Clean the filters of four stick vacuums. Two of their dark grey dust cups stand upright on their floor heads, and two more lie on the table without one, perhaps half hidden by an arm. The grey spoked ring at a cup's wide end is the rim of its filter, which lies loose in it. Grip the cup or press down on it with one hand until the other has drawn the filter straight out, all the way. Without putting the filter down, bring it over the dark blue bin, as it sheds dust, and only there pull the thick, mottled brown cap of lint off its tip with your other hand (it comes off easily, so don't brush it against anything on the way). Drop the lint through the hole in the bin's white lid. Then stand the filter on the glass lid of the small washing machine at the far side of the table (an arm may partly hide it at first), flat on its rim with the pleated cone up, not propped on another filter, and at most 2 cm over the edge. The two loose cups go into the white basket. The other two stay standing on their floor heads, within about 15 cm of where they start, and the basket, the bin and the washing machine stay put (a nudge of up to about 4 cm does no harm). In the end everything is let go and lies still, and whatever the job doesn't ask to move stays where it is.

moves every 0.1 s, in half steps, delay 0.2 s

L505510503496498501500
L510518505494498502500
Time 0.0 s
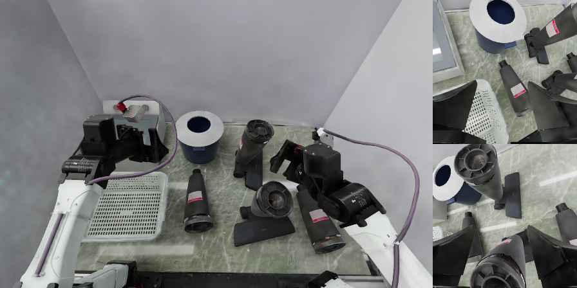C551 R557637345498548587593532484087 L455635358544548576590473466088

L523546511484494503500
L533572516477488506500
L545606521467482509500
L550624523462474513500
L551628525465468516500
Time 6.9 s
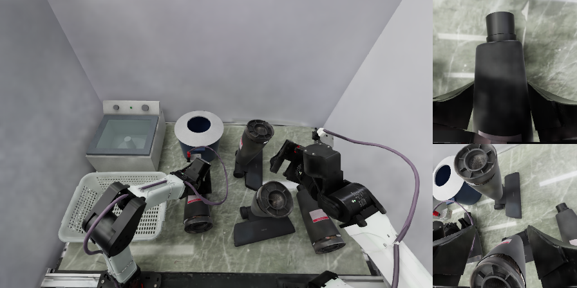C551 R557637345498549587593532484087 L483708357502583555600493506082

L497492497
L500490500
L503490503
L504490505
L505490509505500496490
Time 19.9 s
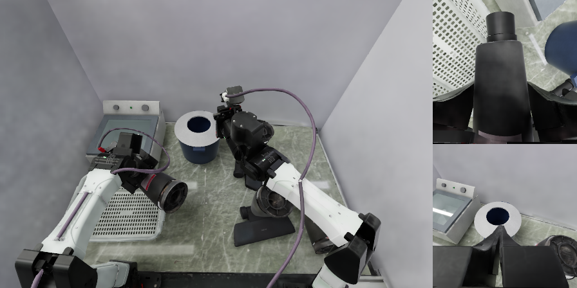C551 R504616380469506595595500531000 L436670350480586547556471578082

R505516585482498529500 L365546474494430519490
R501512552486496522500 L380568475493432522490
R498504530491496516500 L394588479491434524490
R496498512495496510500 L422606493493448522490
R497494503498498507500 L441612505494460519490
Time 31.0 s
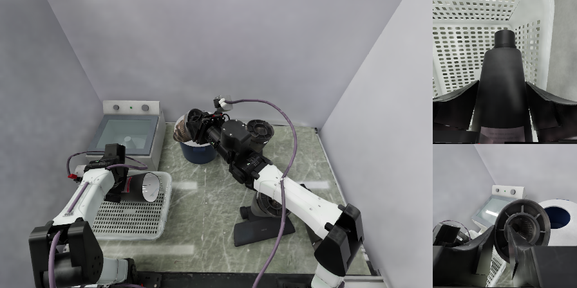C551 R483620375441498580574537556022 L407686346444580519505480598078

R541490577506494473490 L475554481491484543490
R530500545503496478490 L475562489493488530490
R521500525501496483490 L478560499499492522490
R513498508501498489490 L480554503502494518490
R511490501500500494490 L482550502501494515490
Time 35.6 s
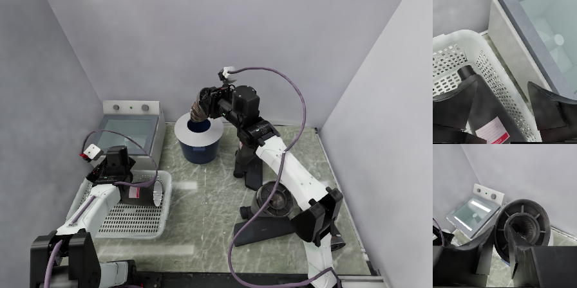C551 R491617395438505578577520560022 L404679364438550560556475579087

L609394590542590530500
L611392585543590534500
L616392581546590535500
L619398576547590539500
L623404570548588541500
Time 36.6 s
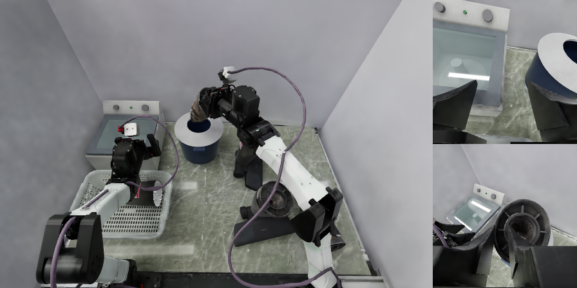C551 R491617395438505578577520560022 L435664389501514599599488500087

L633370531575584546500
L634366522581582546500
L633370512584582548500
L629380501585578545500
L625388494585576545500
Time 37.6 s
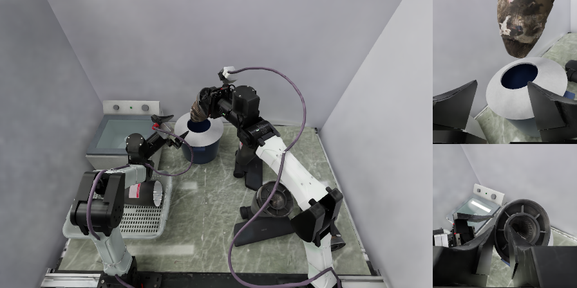C551 R491617395438505578577520560022 L469651401570478568569542442087

L530446477532520513500
L525452479525516511500
L521454482522514509500
L520454485522512509500
L520454485522512509500
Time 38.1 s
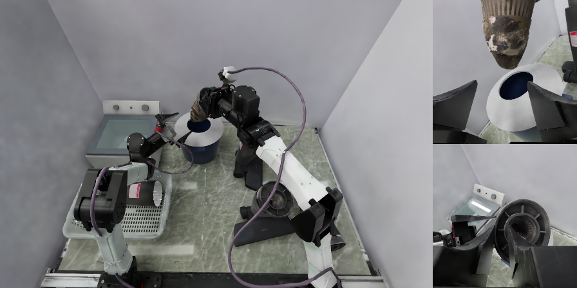C551 R491617395438505578577520560022 L473649400577475559562551440087

L518458485520510508500
L514470487513508506500
L508482491507504502500
L500486494
L499486496
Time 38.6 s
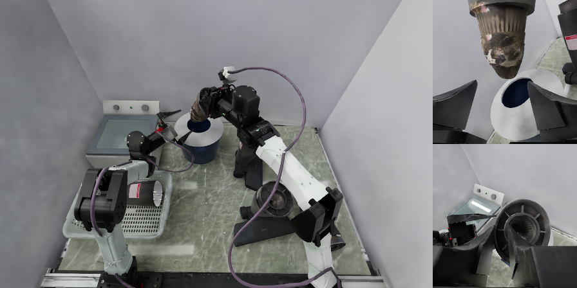C551 R491617395438505578577520560022 L475645398581474552557558442087

L497488499
L497490499
L497490499
L497490499
L497492499
L498496501
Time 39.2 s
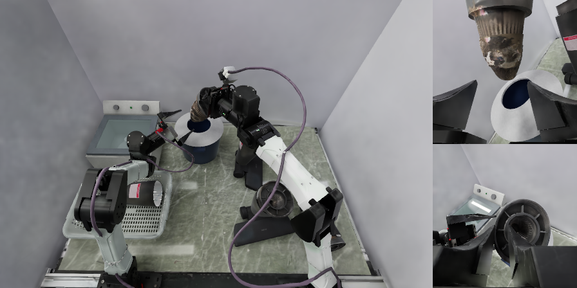C551 R491617395438505578577520560022 L476644398581473551556559442087

hold
L499504503
L499504503
L499502503
L499504503
L499504503
L499504503
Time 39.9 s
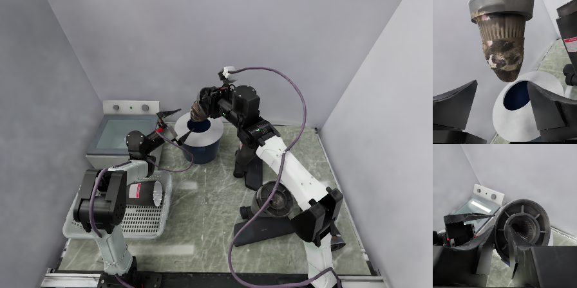C551 R491616395438505578577520560022 L476643397581473551556560443087

L499504503
L500504500
L505504503494500500500
L511504507491498499500
L526502514484496495500
L539500523479494494500
L551492531481496494500
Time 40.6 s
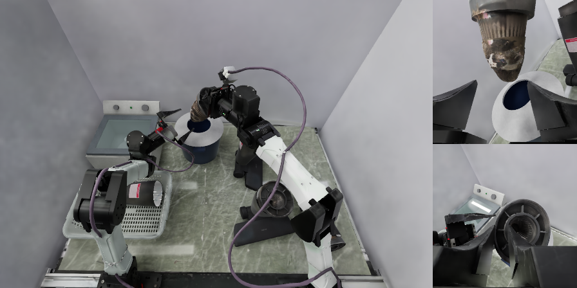C551 R491616395438504578577520560022 L476643398581473553557558442087

L553490539484496497500
L545492540489496498500
L538510542489496499500
L525534538486496503500
L519548536485496505500
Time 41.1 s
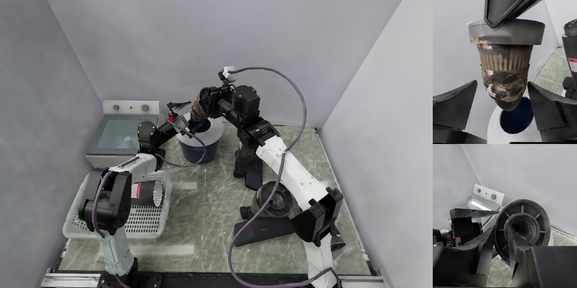C551 R491616395438504578577520560021 L486635402579471554560554441087

L508550529487496504500
L505542521491496505500
L504538518493498504500
L505538515493500504500
L504538513494500506500
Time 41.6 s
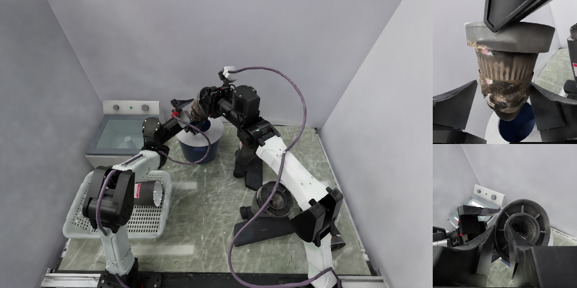C551 R491616395438504578577520560021 L489636405578472556562551440087

L504538513496500506500
L504534511496500506460
L504524507497500503460
L503508501499500503460
L500502500501500502468
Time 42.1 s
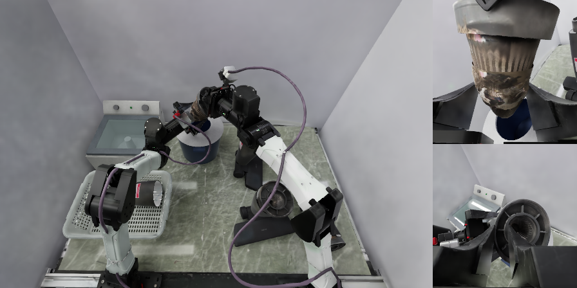C551 R491616395438504579578520560022 L489640406578475557561550439072

L500502500501500502469
L500502500501500502469
L496512501
L491520505
L479542511
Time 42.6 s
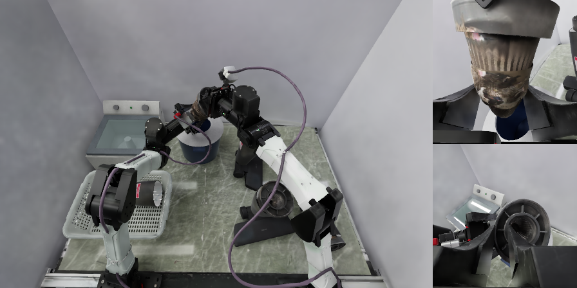C551 R491616395438504579578520560022 L489640406578475557561551439067

L470564517
L463580521
R500494500 L451588525493500498490
R501494502 L458564514
R500494500 L476534504490502489490
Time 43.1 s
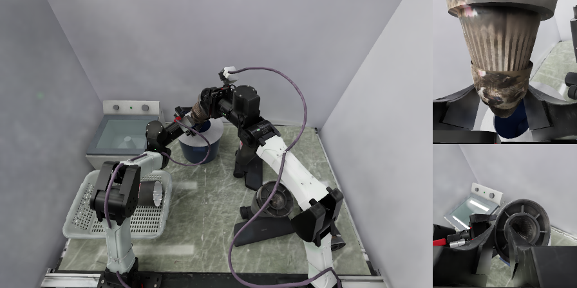C551 R492617395439506579578519559022 L487647409578476557560552439067

L494512500486502477490
L503504503476500468490
L509508508469500460490
R499504498 L511504513464498455490
L511494515465496453490
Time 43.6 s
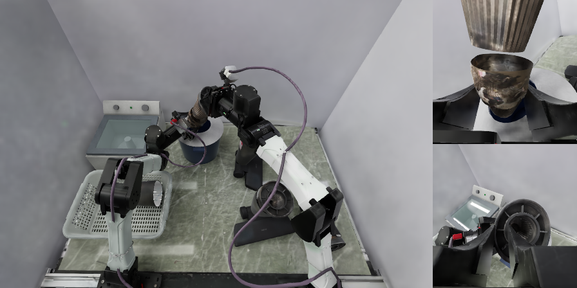C551 R492616395439504579578520559022 L484656413576477561564542436067

R500504500 L510482511476496462490
R500506500 L504484511482498466490
R501508502 L500486513485498469490
R498508501 L496488514485500467490
R501508502 L498486511488500470490
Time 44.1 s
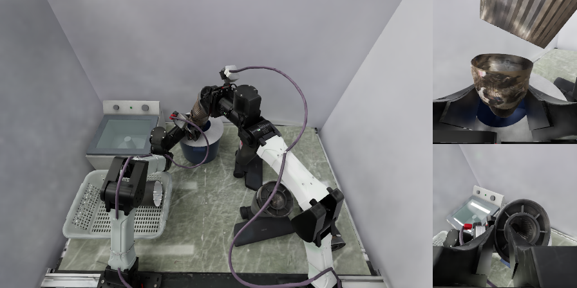C551 R492616395439504579578520559022 L486660415570475567571518432067

R498508501 L496488508491502473490
R501508502 L496490508492502477490
R498508501 L495490504496502482490
R501506502 L496492501497502486490
R498508501 L496494499499502490490
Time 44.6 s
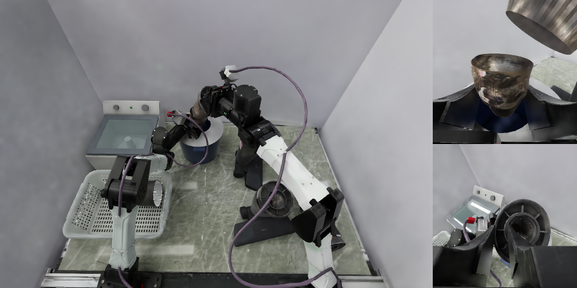C551 R492616395439504579578520559022 L486660418567472569573505432067

R501508502 L497494499497502491490
R501506502 L497494499497502492522
R501506502 L499494498497502492522
R498506501 L499494498500502494520
R498506501 L499496498
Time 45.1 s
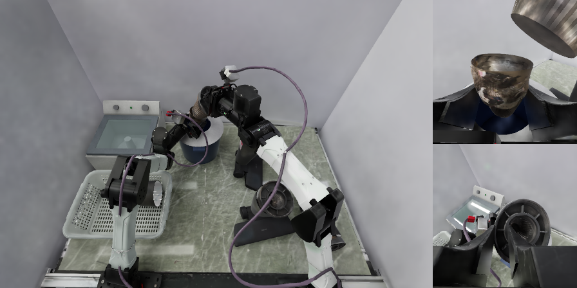C551 R492616395439504579578520559022 L486659418566471569573502431076

R500506500 L499494498
R501506502 L499496498
R500506500 L502496499
L500496500
L500496500
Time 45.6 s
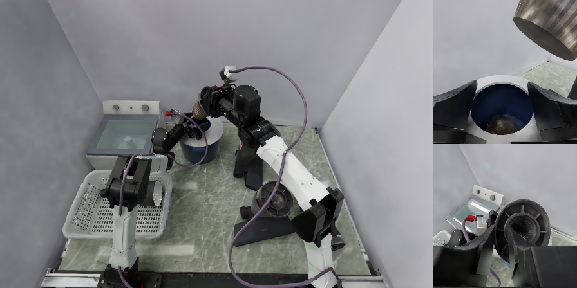C551 R492616395439504579578520559022 L486659418566470569572499431087

L500496500
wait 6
R501496502497500505490 L495498491496500499500
R501494504496502512490 L490498484493502498500
R501490508489504529490 L478494461481506494500
R498484513481506544490 L468490437471510489500
R500474519475506563490 L454470414456514481500
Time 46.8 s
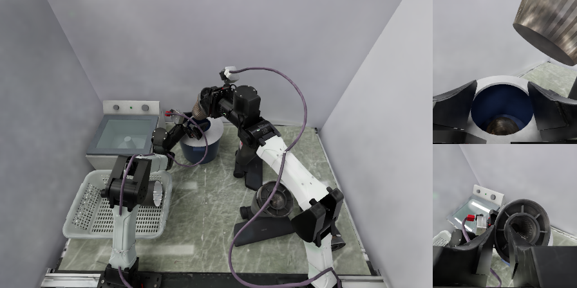C551 R491617395439504579578523559022 L486659417566470569572499431087

R504460524474508579490 L446446404449516475500
R508462531469510589490 L445422407447514467500
R512468534466512592490 L450412409445514462500
R513464533467510596490 L456414420442510459500
R513464533468508598490 L459422427437510456500
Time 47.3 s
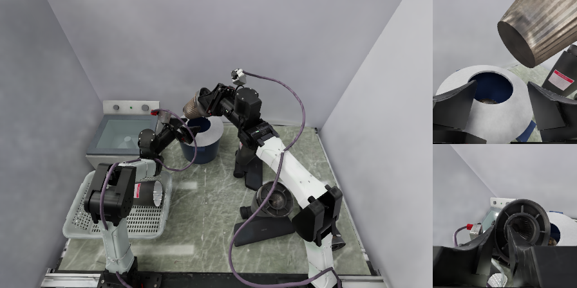C551 R491615397441497581565558549022 L478652404567477571567475430087

R514470535468506598490 L459426440435506452500
R517476539468506598490 L457424449435502450500
R517484539469504597490 L461420467438498447500
R517500543468504593490 L464408481440494447500
R513514544473502581490 L468398498448490446500
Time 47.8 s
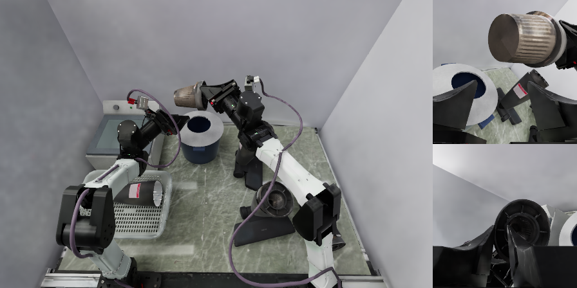C551 R492607399450483585525591533022 L471633394564481575553441439087

R509524545477502569490 L467400509450486445500
R505534540481502551490 L469420515456484451500
R502540537485502537490 L472438518461484458500
R498542532488502521490 L477462512468486469500
R494542527491502511490 L482476508475488477500
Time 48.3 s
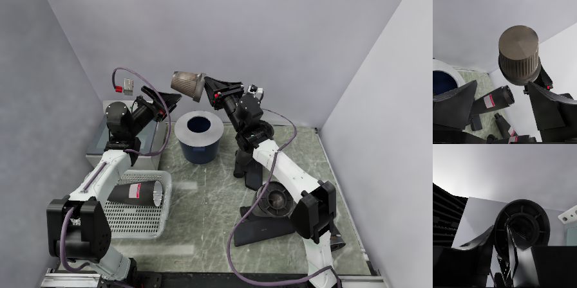C551 R495602402460474588484596521021 L468615395556483581534415459087

R493544528493502504490 L487492504482492485500
R492546526494502502490 L489498499487494492500
R490548527494502500490 L492496496492496494500
R491544524494502500490 L494494496494498496500
R495532516 L496492495
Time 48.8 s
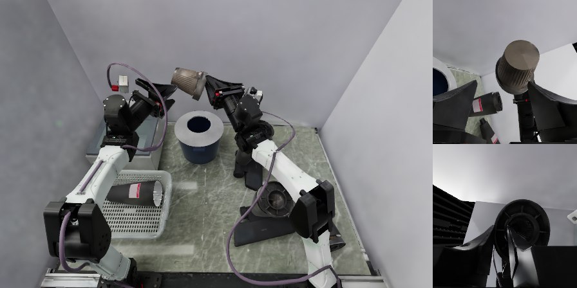C551 R495602403462473588477595519021 L466611398550487586527408470087

R499506504 L496490493
R503486497 L496490493
R504482494 L496492493
R504482492 L496488493
R504482492 L497488492
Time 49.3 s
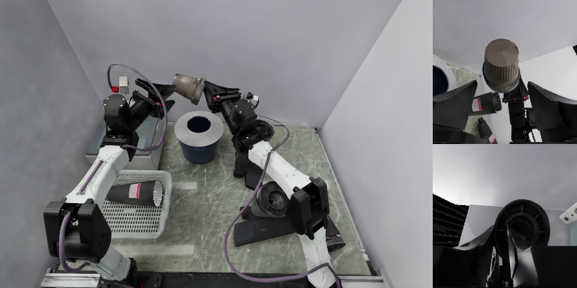C551 R494610407463477590478596516021 L466612398549489586526407473087

R503484495 L497486492
R503484495 L498488494
R503486495 L497492497
R503486495
R503486495
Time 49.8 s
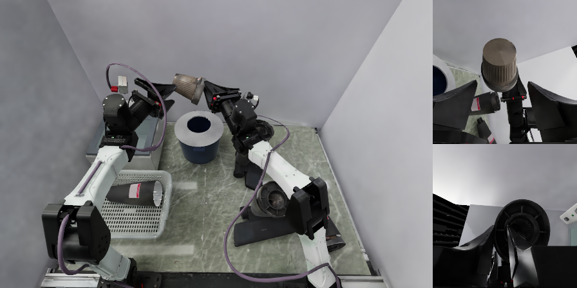C551 R494610407463476590478596516021 L466610397549488586525407473087

R503486495
R503486495
R503486495
R503486495
R503486495
R503486495
R503488495
R503488495
R503488495
R501490497
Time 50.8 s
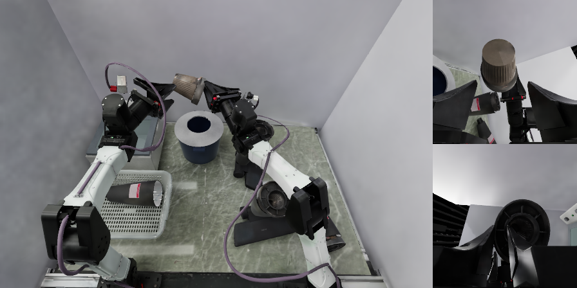C551 R494609407463476590477596516021 L465610397549488586525407473087

R499496498
hold
hold
hold
hold
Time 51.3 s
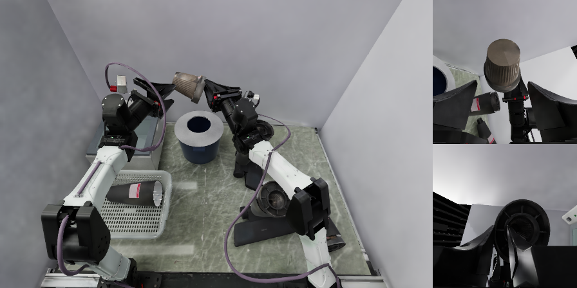C551 R495608406463475589477596517021 L465610397549488586525407473087

hold
L499500511501502504500
L501496521500504506500
L505494540499506511500
L513504557494508515500
L526522563490508514500
L534536562487508511500
L534544545486506509500
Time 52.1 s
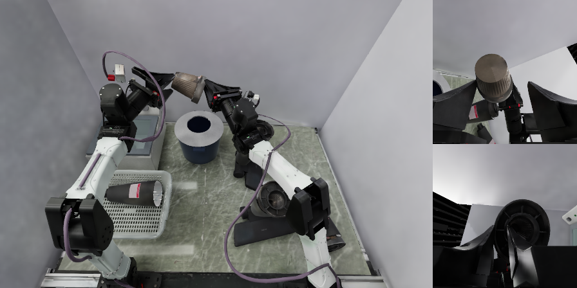C551 R495608406463475589477596517021 L465603403549484585527409467087

L534542533488506508500
L529538516490506508500
L525528506492504507500
L520528504493504504500
L520528504493504504500
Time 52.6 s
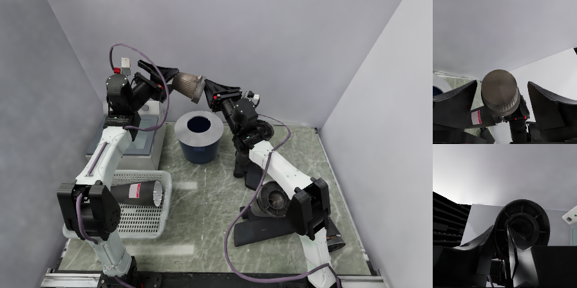C551 R495607406463475589477596517021 L467604410550487585529409470087

L520528502493504504500
L520528502493504504500
L518526502493504504460
L512524504495502504460
L504518505495500504460
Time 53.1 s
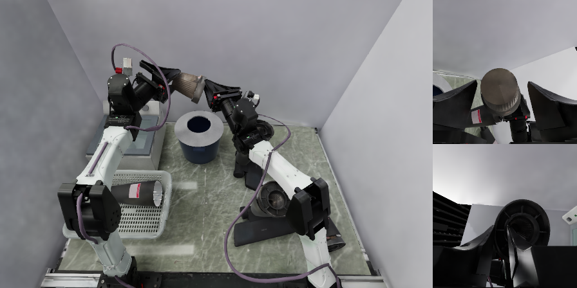C551 R495607406463475589477596517021 L468605410551489585529409470082

R501504502 L503510501496502501480
L503510501498502501480
L503510501498502501480
R498504501499500498540 L503510501
R498504501499500498540 L503510501
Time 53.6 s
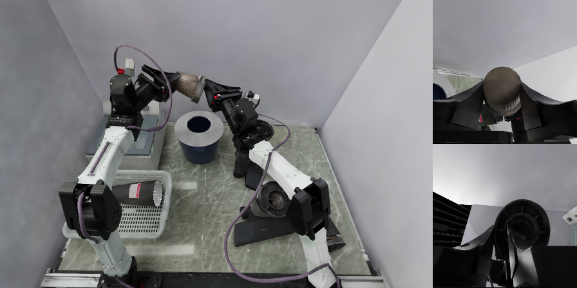C551 R495607406463475590477596517021 L469606410552490585530409471056

R500502500499500498539 L503508501
R501504502499500498507 L501496497
R499504503 L499482492
R498504501 L497482492
R498504501 L497482492
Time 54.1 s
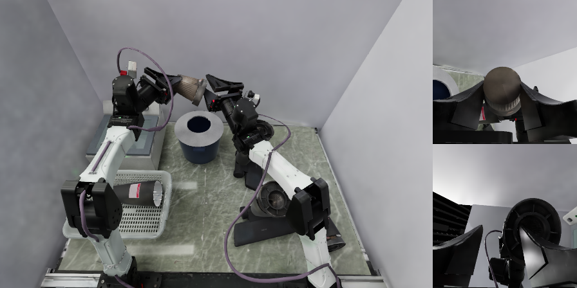C551 R495607406463475590477596517062 L469610411552493585531409474056

R498506501 L498482494
R508510497 L485478494
R516512492 L472474497
R545524476 L438474504504494505490
R572536463 L407474512501488510490
R590534442499500485500 L373488524499476523490
R595518430504500475500 L360512535498466537490
R581510414508498455500 L365550539493462547490
